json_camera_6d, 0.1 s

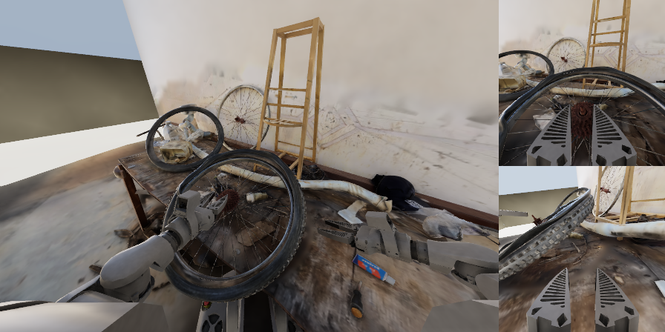R 318 256 586, -62 8 78, 76 -21 62, 65. L -123 125 568, 29 -24 93, 95 15 -26, 50. Base. Camera 578, 0 -86 -50
{"right": {"position": [0.318, 0.256, 0.586], "rotation": [-0.216, -0.974, -0.073, 0.757, -0.214, 0.617], "gripper": 0.065}, "left": {"position": [-0.123, 0.125, 0.568], "rotation": [0.078, -0.959, -0.273, 0.953, 0.152, -0.263], "gripper": 0.050}, "base": [0.000, 0.000, 0.000]}

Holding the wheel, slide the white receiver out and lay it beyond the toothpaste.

{"right": {"position": [0.299, 0.252, 0.601], "rotation": [-0.197, -0.973, -0.117, 0.726, -0.225, 0.650], "gripper": 0.066}, "left": {"position": [-0.121, 0.124, 0.574], "rotation": [0.078, -0.958, -0.275, 0.952, 0.154, -0.264], "gripper": 0.051}, "base": [0.000, 0.000, 0.000]}
